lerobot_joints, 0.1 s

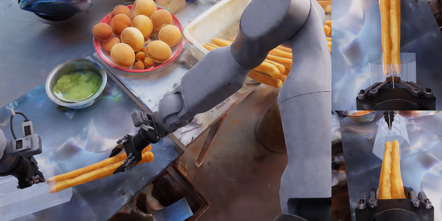R joints -135 -52 55 101 88 15 -17, 444 -59 55, 23 73 -65, 93 -37 -9, 56. L joints -39 -59 87 -82 -21 21 66, 525 126 105, -2 -2 -100, -91 41 0, 3. Camera 135 -12 856, 37 -34 -86, -67 -74 0
{"right_j1.pos": -135.5, "right_j2.pos": -51.5, "right_j3.pos": 55.0, "right_j4.pos": 101.2, "right_j5.pos": 88.1, "right_j6.pos": 15.4, "right_j7.pos": -17.0, "right_grip.pos": 62, "left_j1.pos": -39.0, "left_j2.pos": -59.1, "left_j3.pos": 87.1, "left_j4.pos": -81.8, "left_j5.pos": -21.1, "left_j6.pos": 21.1, "left_j7.pos": 66.3, "left_grip.pos": 3}

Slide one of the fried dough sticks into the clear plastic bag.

{"right_j1.pos": -139.4, "right_j2.pos": -55.2, "right_j3.pos": 59.6, "right_j4.pos": 97.9, "right_j5.pos": 89.7, "right_j6.pos": 14.3, "right_j7.pos": -16.4, "right_grip.pos": 58, "left_j1.pos": -39.0, "left_j2.pos": -59.1, "left_j3.pos": 87.1, "left_j4.pos": -81.8, "left_j5.pos": -21.1, "left_j6.pos": 21.1, "left_j7.pos": 66.3, "left_grip.pos": 0}
